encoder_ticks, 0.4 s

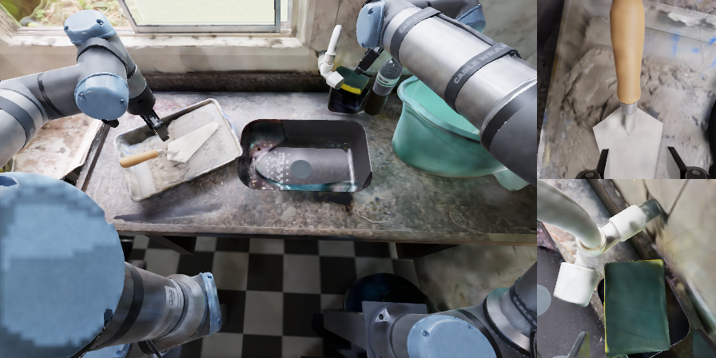R joints -78 -116 -81 -60 101 -46, 722 -245 203, 19 24 -95, 85 -53 4, 87. L joints -70 -93 -112 -65 90 -114, 493 344 153, 0 0 -100, 72 69 0, 52. Camera 68 -2 743, 43 4 -90, 4 -100 -3
1157,733,1128,1369,3200,1524,87,1249,992,772,1309,3070,746,52

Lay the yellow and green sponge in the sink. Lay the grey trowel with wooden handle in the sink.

1161,711,1119,1395,3210,1516,88,1249,992,772,1309,3070,746,52
